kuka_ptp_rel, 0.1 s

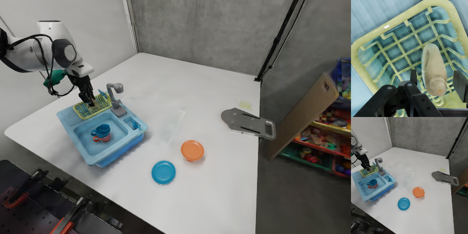R joints 9 39 13 -113 -16 149 85, 558 238 116, 0 0 -100, 76 65 0, 50. Camera 218 -366 568, 65 27 -71, 40 -92 2

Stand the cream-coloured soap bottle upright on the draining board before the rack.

PTP_REL {A1 0.18, A2 0.43, A3 -0.21, A4 0.17, A5 -0.03, A6 0.30, A7 0.01}
